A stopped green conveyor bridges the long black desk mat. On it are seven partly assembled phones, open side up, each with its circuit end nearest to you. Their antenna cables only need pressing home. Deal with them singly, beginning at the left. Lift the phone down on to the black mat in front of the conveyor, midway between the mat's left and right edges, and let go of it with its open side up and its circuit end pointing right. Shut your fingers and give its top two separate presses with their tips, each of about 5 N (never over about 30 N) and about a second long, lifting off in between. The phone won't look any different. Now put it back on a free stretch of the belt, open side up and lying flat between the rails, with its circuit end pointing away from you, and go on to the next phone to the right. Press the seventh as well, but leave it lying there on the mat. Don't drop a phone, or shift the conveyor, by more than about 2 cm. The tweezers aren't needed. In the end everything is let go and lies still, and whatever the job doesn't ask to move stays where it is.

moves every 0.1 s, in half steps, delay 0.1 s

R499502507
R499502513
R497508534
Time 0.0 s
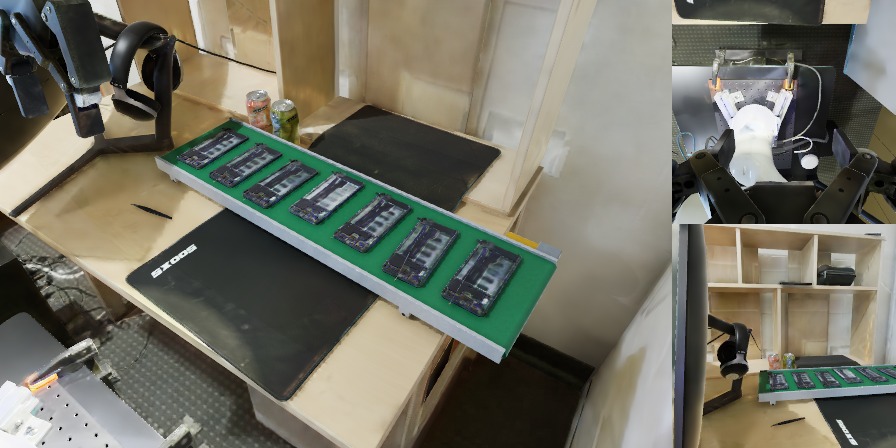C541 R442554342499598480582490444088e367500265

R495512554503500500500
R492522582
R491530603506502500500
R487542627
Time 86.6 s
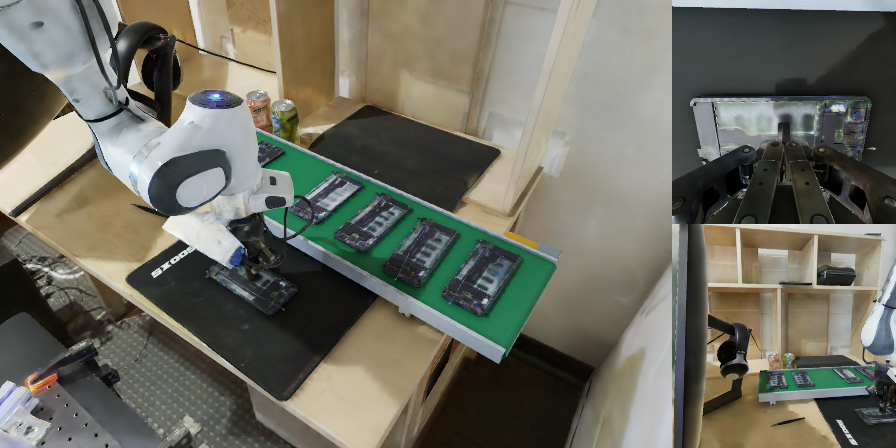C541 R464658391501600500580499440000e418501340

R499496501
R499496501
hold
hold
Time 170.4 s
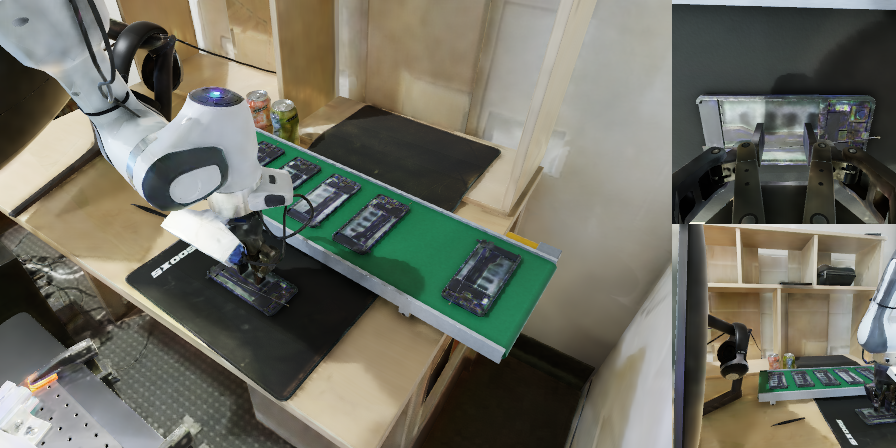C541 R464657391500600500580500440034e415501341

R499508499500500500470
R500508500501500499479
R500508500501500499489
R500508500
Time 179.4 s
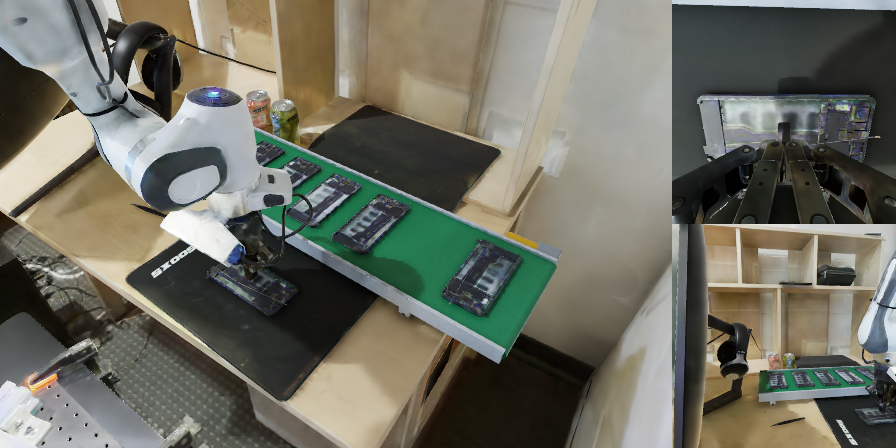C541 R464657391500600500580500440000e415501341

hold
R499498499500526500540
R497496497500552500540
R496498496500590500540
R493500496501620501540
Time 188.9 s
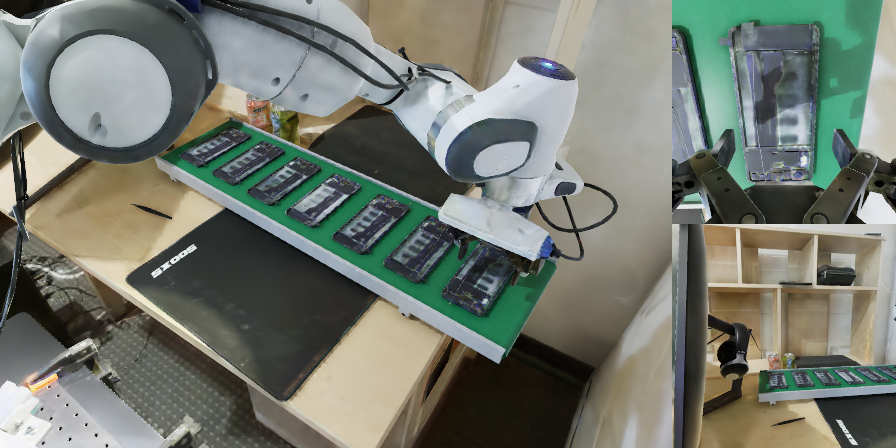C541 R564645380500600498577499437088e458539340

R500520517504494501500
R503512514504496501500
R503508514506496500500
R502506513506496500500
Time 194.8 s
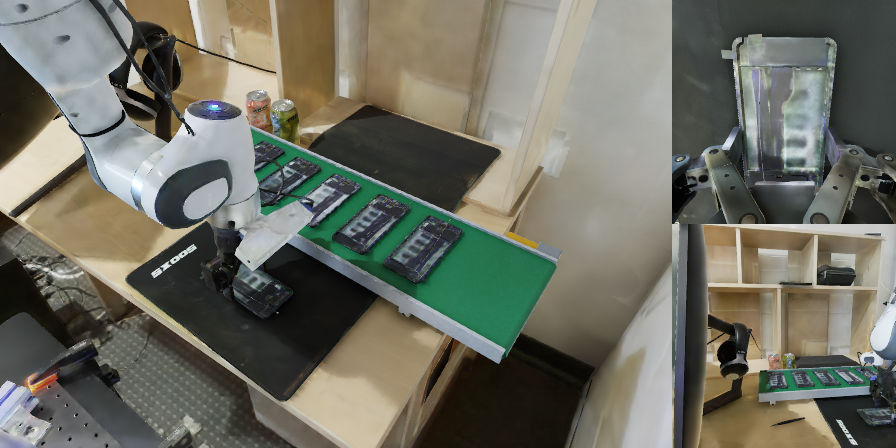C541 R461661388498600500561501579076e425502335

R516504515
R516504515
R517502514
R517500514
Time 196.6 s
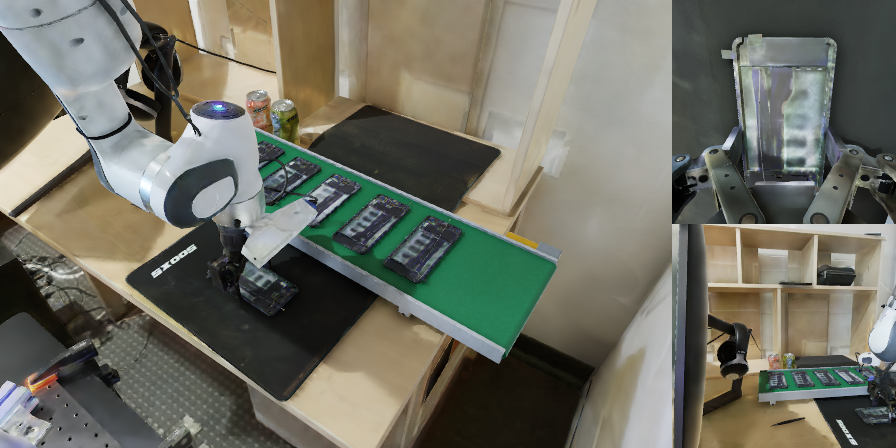C541 R463662390500600500560500580076e426503337

R499484499500500500513
R499472499500500500507
R500468503
R501470504
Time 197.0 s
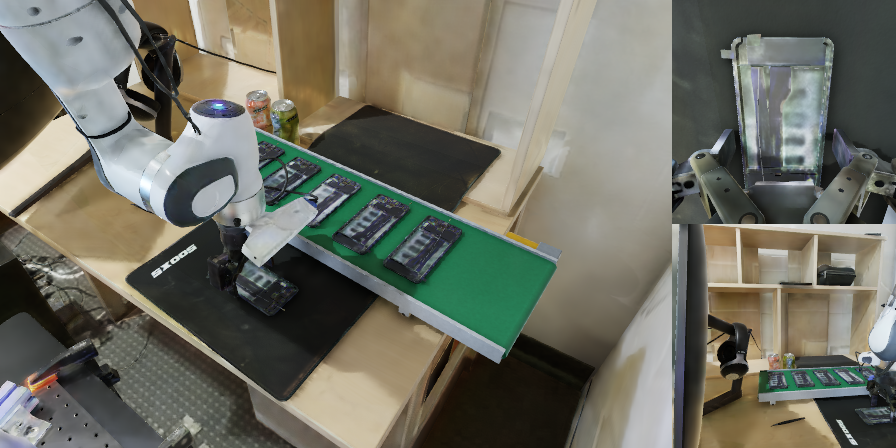C541 R464661390500600501560499580088e425503337

R500476503
R497484500
R496490499
R496492499
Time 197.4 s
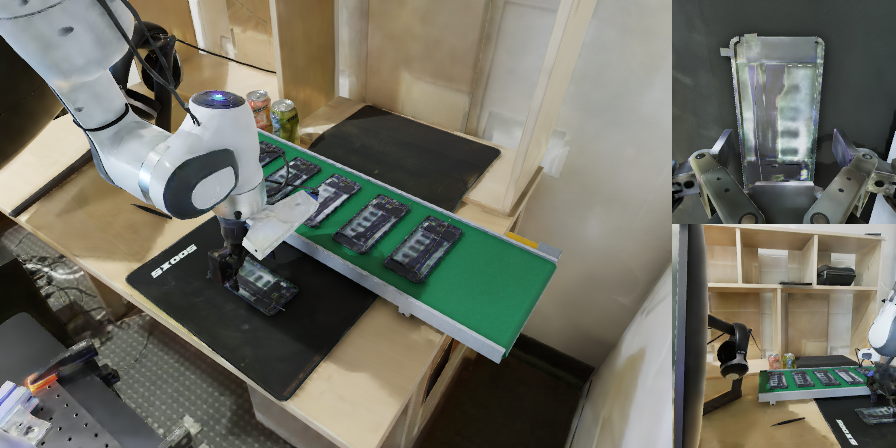C541 R464658391501600501560499580088e424501335

R496494499
R494494500
R494494500
R496494501
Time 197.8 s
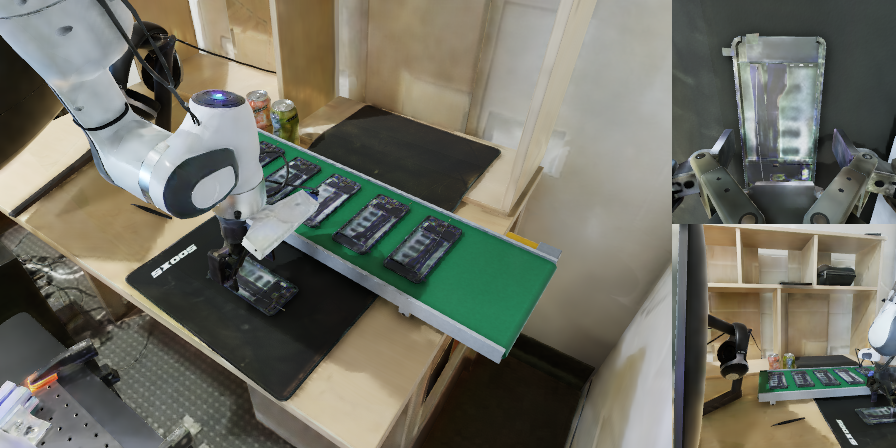C541 R464658391500600500560500580088e424501335

R497496500
hold
hold
hold
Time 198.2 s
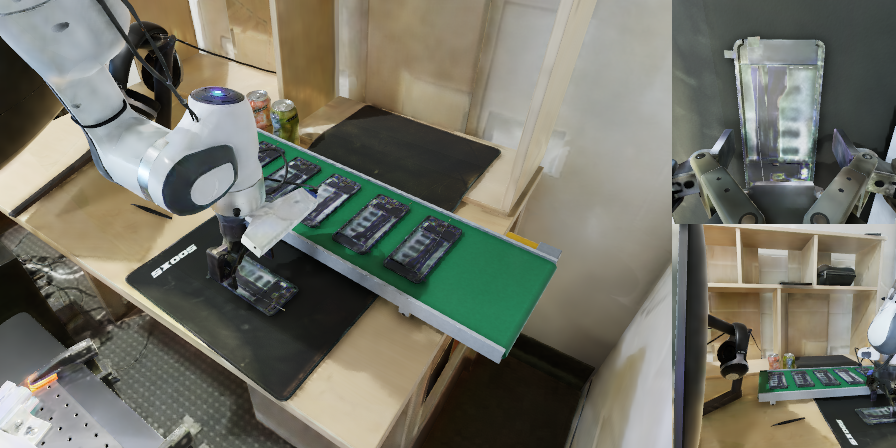C541 R464657391500600500560500580088e424501335

hold
R499502499500500500460
R499502499500500500460
R499502499500500500460
R499504499500500500460
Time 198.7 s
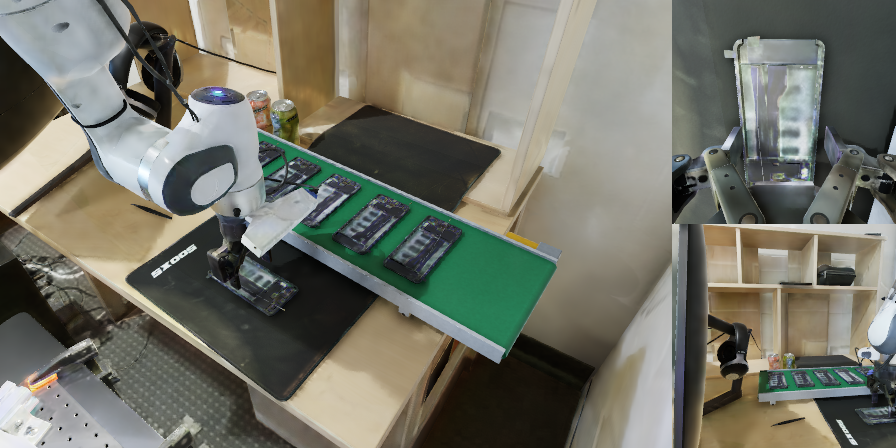C541 R464657391500600500560500580072e424501335

R499504499500500500460
R499506499500500500460
R500506500500500500460
R501508501500500500461
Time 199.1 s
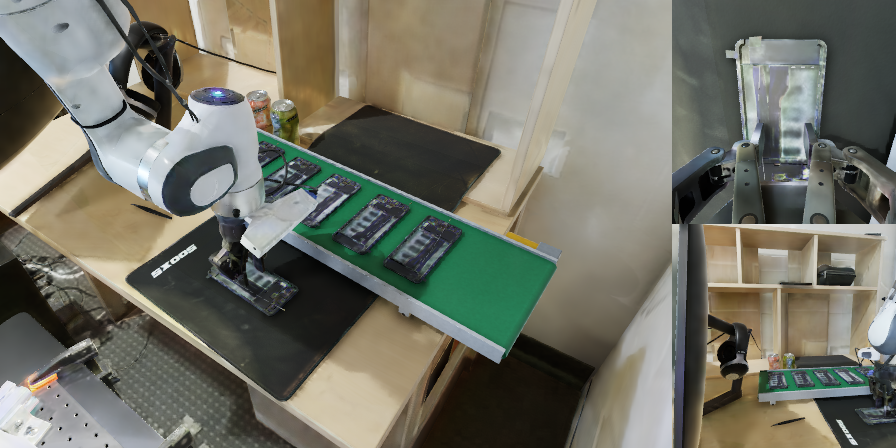C541 R463657390500600500560500580035e424501335

R501510501500500500470
R501512501500500500479
R501512501500500500488
R500514500
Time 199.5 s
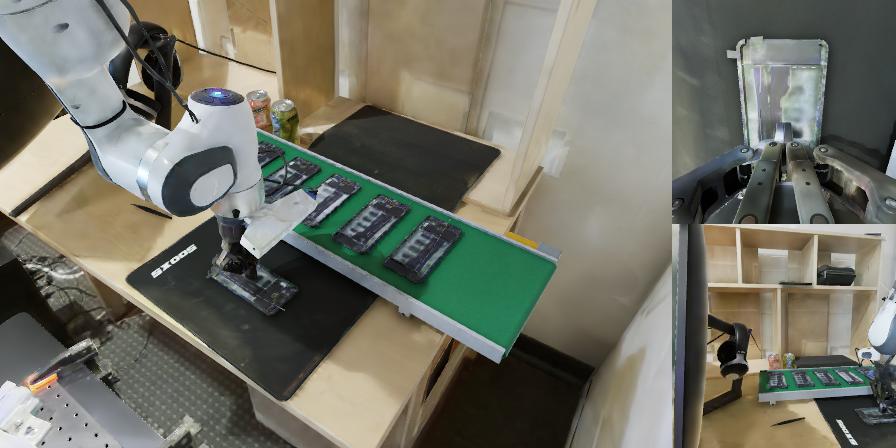C541 R463657390500600500560500580001e424501335

R500514500
R500514500
R500514500
R500514500
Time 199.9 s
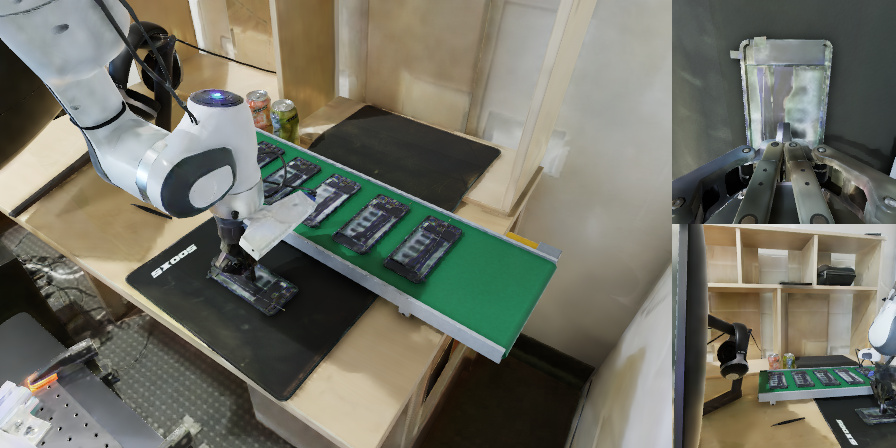C541 R463658390499600499560501580000e424501335

R501512501
R503512503
R504510504
R506510506
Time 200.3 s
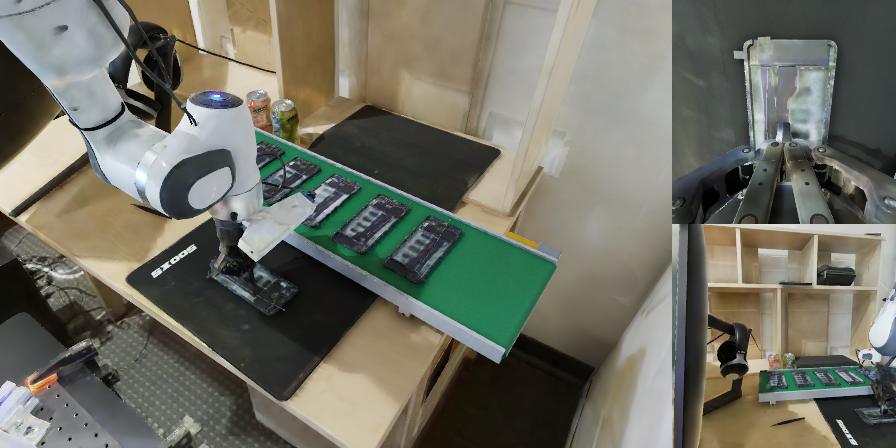C541 R462658389499600499560501580000e424501335

R506510506
R506510506
R506508506
R506508506
R506508506
R506508506
R506508506
R506508506
R506508506
R507486510
R511464514
R511470514
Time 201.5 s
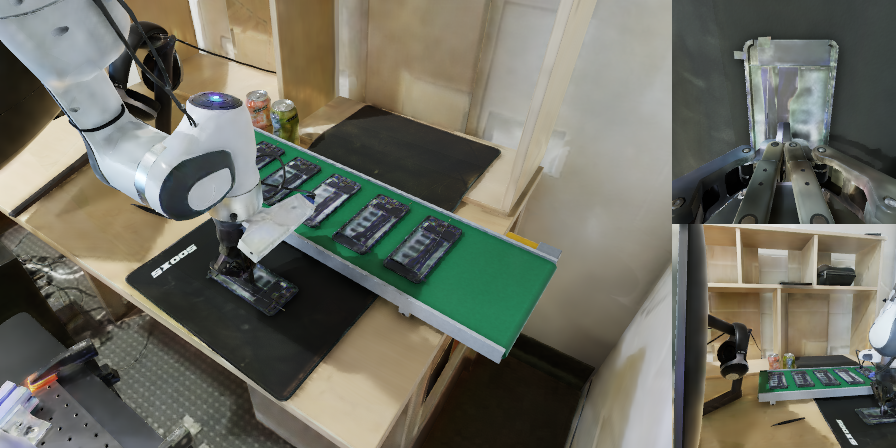C541 R462658389499600499560501580000e424501335

R509478511
R503490503
R499500499
hold
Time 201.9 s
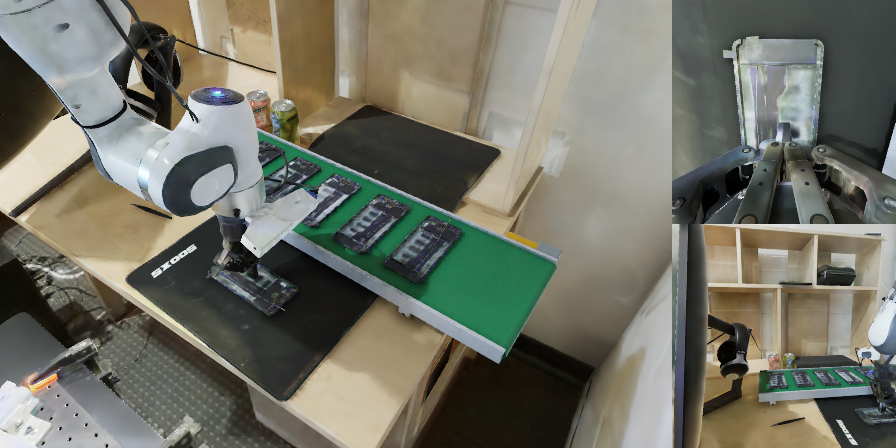C541 R464657391500600501561499580000e424501335

hold
hold
hold
hold
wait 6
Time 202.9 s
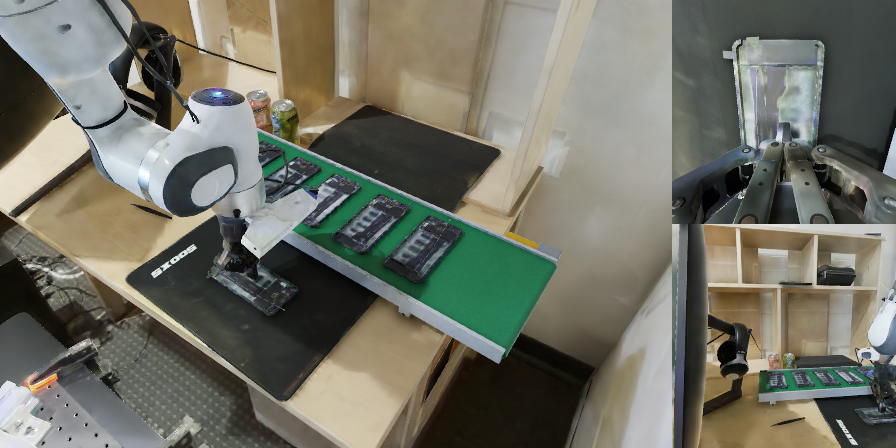C541 R464658391500600500560500580000e424501335

hold
R497502497
R497506497
R497508497
R497510497
R497510497
R496512496
R496512496
R496512493
R496512493
R496510493
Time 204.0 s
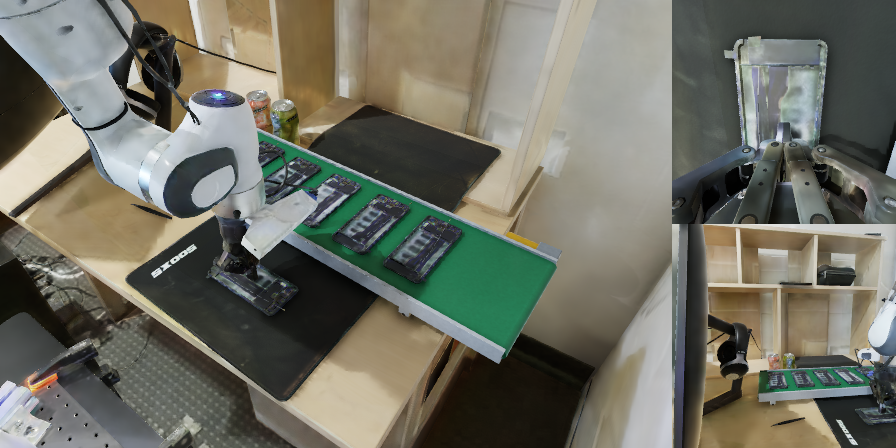C541 R464658391500600500560500580000e424501335

R496510493
R494508494
R496508496
R496508496
R496508496
R496508496
R496508496
R496508496
R496508496
R496508496
R496508496
R496508496
R496508496
R499486499
R503464503
R503470503
R501476501
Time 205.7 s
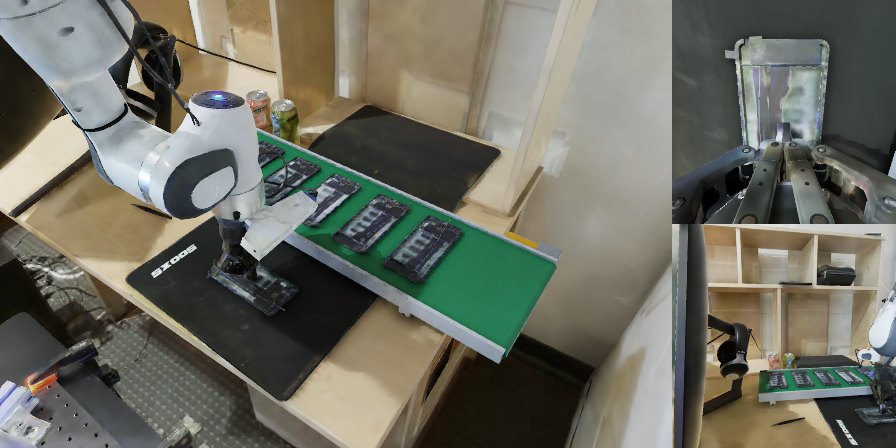C541 R464658391500600500560500580000e424501335

R500488500
R499496499
R500496500
R501494501
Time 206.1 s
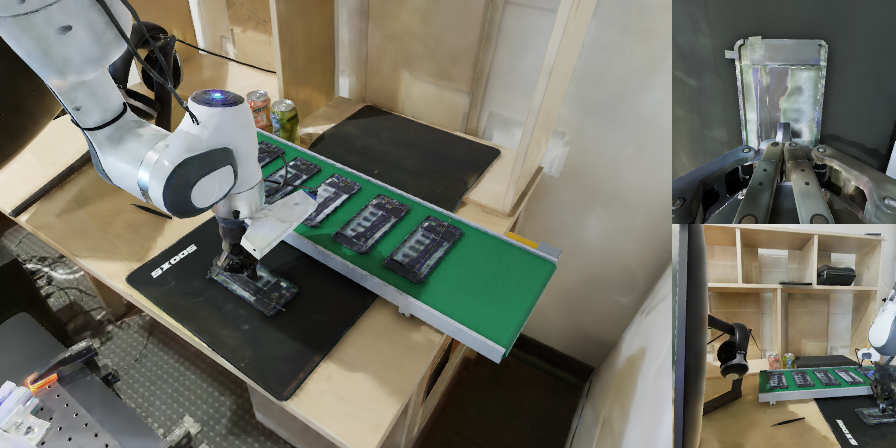C541 R463658390500600500560500580000e424501335

R503494503
R503494503
R503494503
R503494503
R503494503
R503494503
R503494503
R501494504
R501494504
R501494501
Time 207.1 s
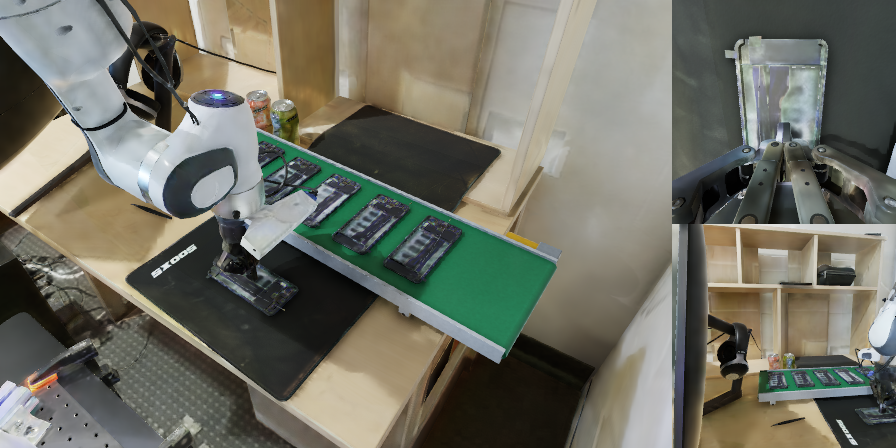C541 R464658391500600500560500580000e424501335

R500496500
R499496499
R499496499
hold
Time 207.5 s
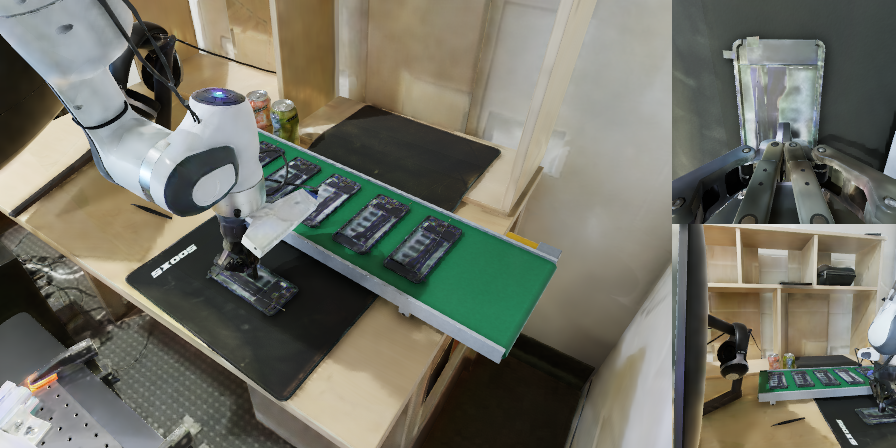C541 R464658391500600500560500580000e424501335

hold
hold
hold
hold
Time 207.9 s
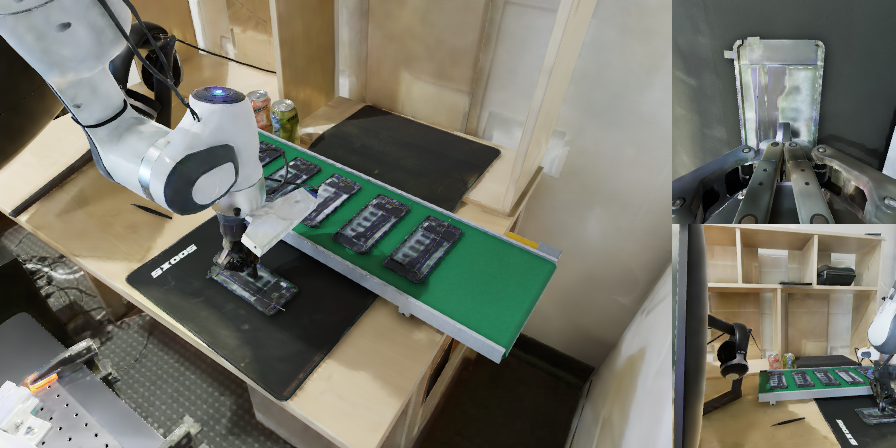C541 R464657391500600500560500580000e424501334

R499484499500500500540
R497466497500500500540
R496422493500500500540
R493384490500500500540
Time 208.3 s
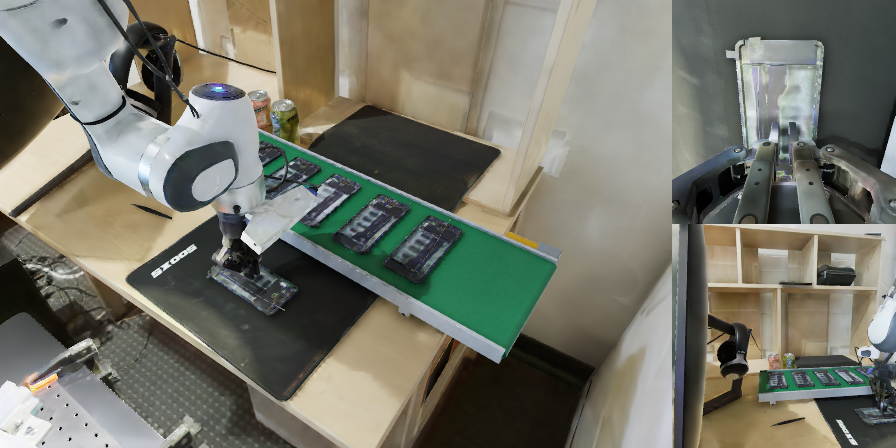C541 R464655391500600499560501580015e422499333

R486350480503500500540
R476332471503500500540
R470346462503500500540
R467368459503498500540
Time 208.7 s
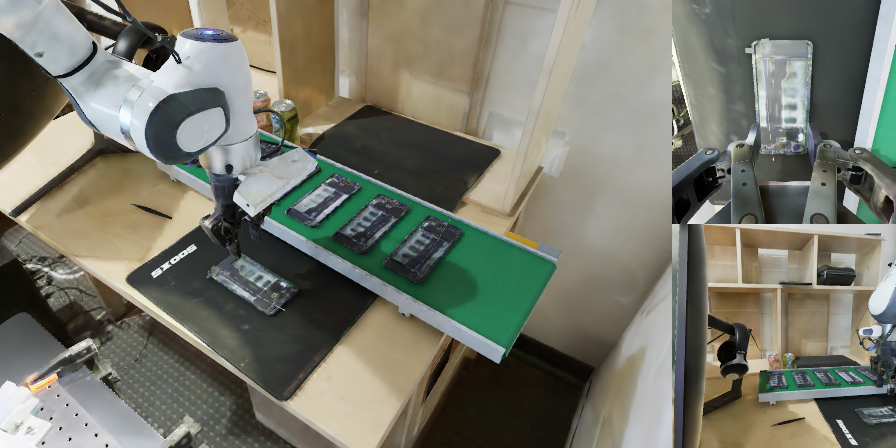C541 R464635390500600498561502579050e412492322

R470412465504498501533
R476446473504496501525
R481478485504496501516
R487496493504496501508
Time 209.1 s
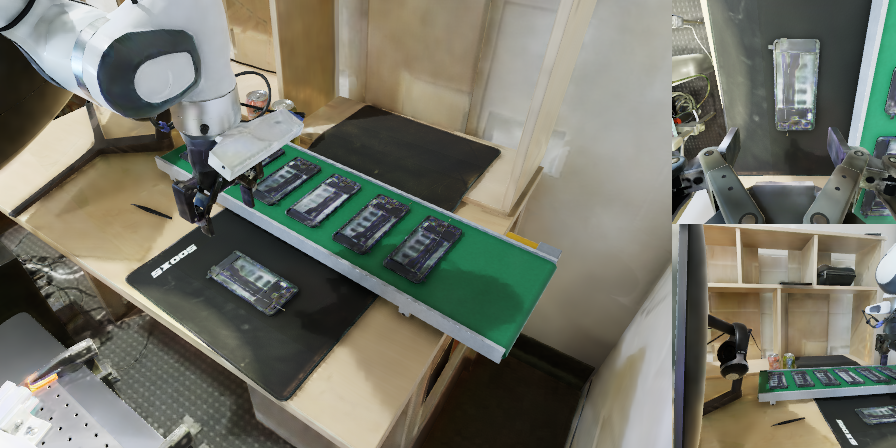C541 R461620385501600499561501579084e400487310

R490504499
R493506501
R496504504
R497504506
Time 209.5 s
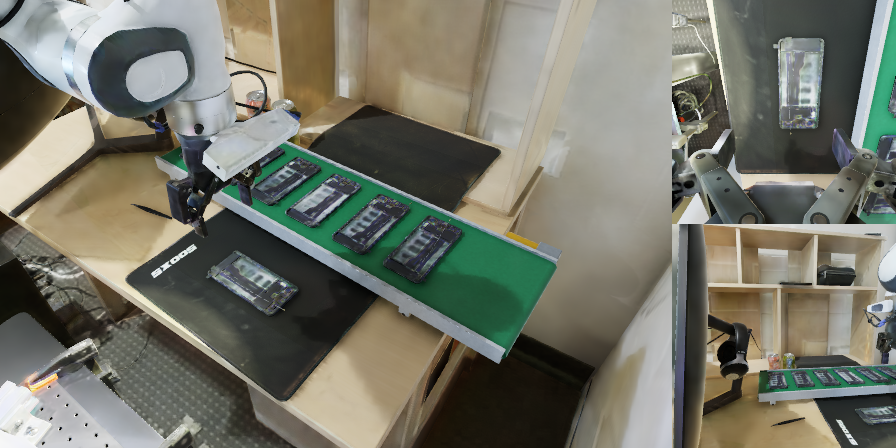C541 R460619384501600498561501579088e398487308

R497502506
R499502504
R501502504
R503502503
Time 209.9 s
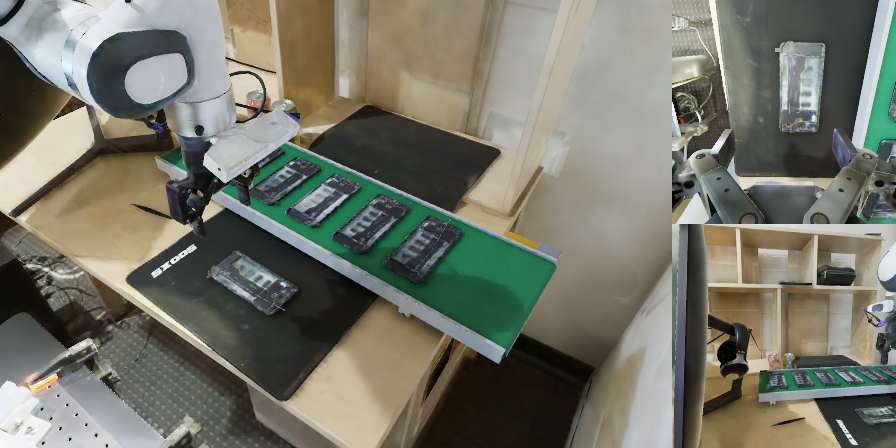C541 R459620384499600499560501580088e398487308

R503502503
hold
hold
hold
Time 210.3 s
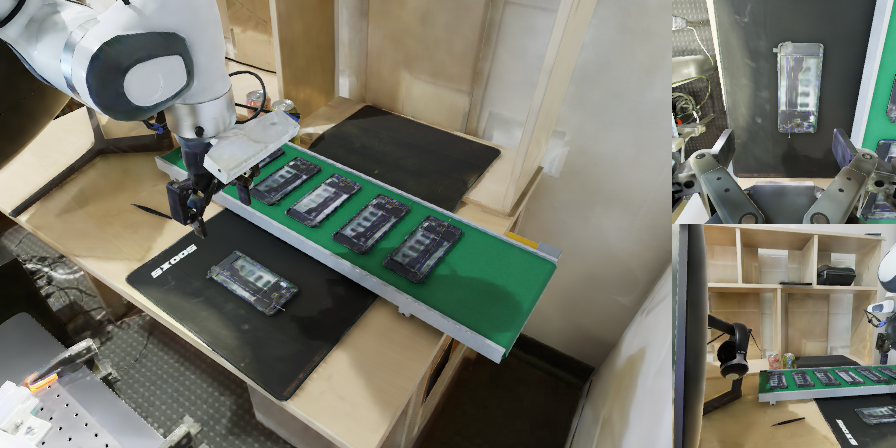C541 R459620385500600500560500580088e398487308

hold
hold
hold
hold
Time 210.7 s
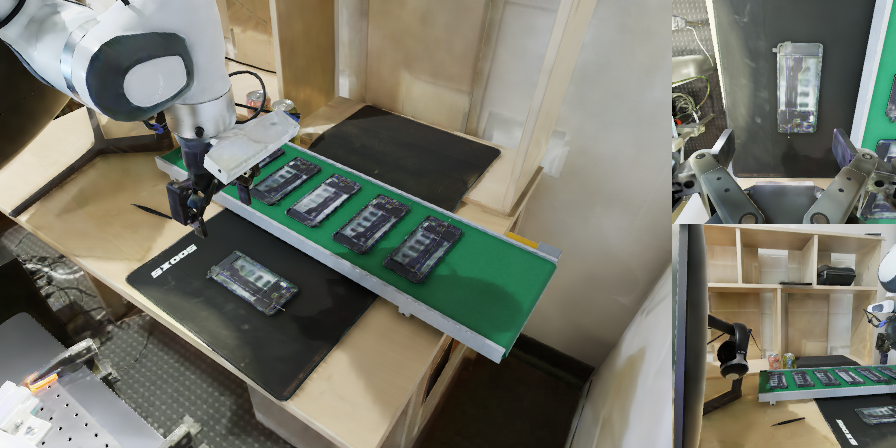C541 R459620385500600500560500580088e398487308

hold
hold
hold
hold
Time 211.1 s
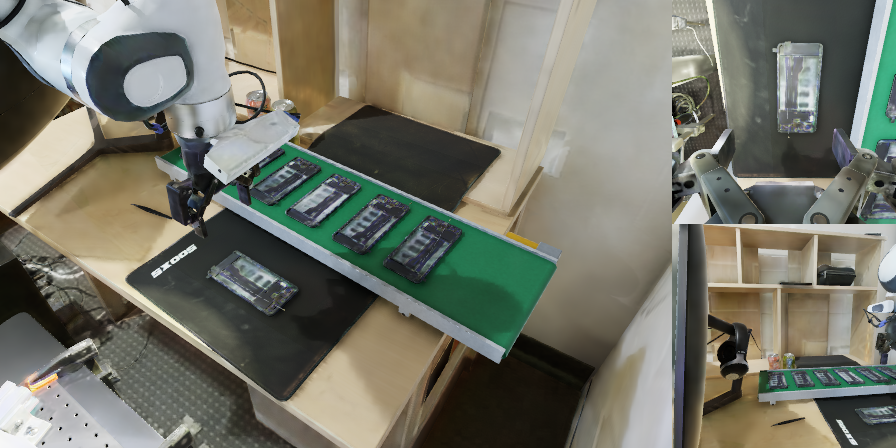C541 R459620385500600500560500580088e398487308

hold
hold
hold
hold
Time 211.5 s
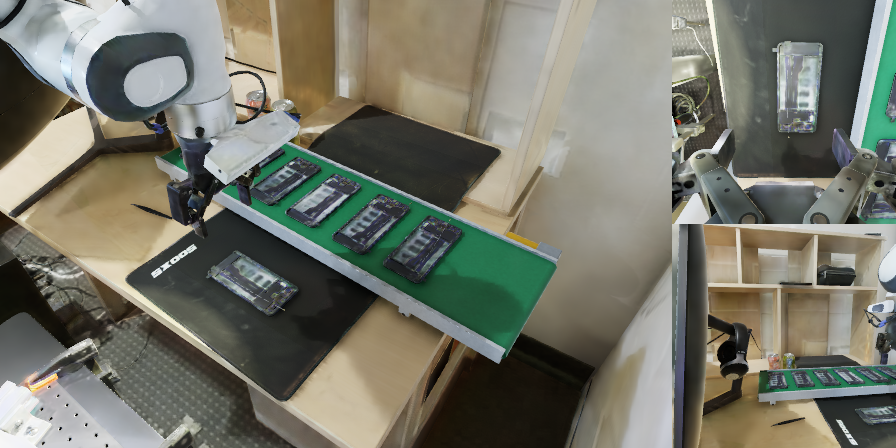C541 R459620385500600500560500580088e398487308

done
